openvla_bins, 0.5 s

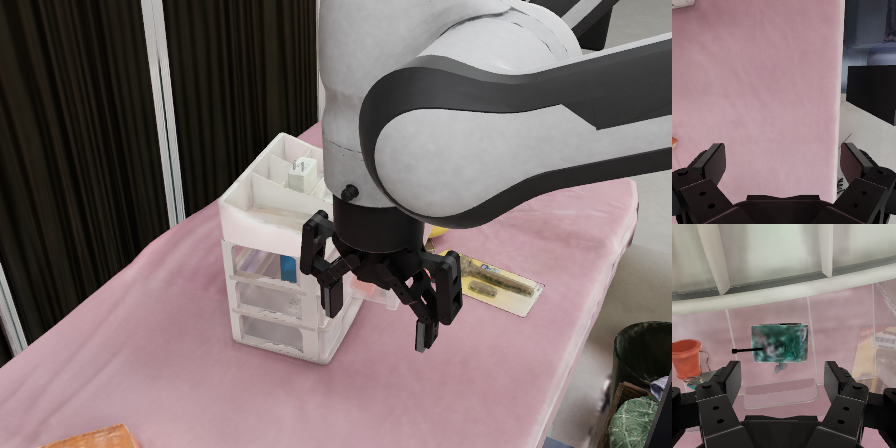R 79 0 1009, 1 82 57, 48 -50 72, 62. L 38 91 661, 2 82 57, 86 27 -43, 85. Camera 760, -1 -82 -57

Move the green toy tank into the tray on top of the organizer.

128 137 134 130 129 130 188 128 128 128 128 128 128 255
